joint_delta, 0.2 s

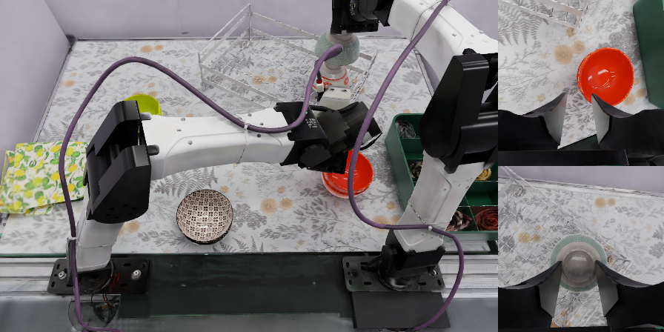R joints 7 110 100 -29 0 1, 525 -234 218, 78 9 -62, 11 -99 -1, 48. L joints -72 121 104 -40 -27 -50, 215 -168 127, 59 -31 -75, -28 -95 17, 37. Camera -136 -8 706, 50 0 -87, 0 -100 0

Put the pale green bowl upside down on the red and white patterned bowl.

R505506438559506501457 L516549550483523493501
